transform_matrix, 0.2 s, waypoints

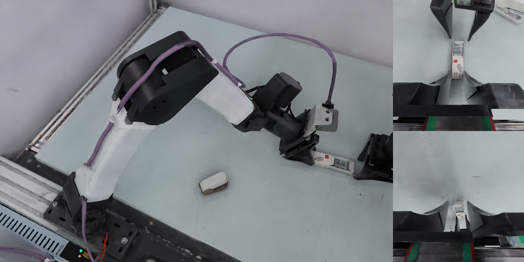R 383 -186 26, -1 -5 -100, -100 0 1, 49. L 370 -69 21, 15 -88 -46, -98 -17 1, 31. Camera -120 -2 704, 52 25 -82, 44 -90 0
right matrix: -0.001 -1.000 -0.010 0.383 -0.999 0.002 -0.053 -0.186 0.053 0.010 -0.999 0.026; gripper: 0.049
left matrix: 0.091 -0.985 0.150 0.370 -0.449 -0.175 -0.876 -0.069 0.889 0.013 -0.458 0.021; gripper: 0.031

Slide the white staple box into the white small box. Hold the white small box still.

right matrix: 0.025 -1.000 -0.005 0.385 -1.000 -0.025 0.007 -0.174 -0.007 0.004 -1.000 0.039; gripper: 0.050
left matrix: 0.091 -0.985 0.148 0.370 -0.448 -0.174 -0.877 -0.069 0.889 0.013 -0.457 0.021; gripper: 0.029
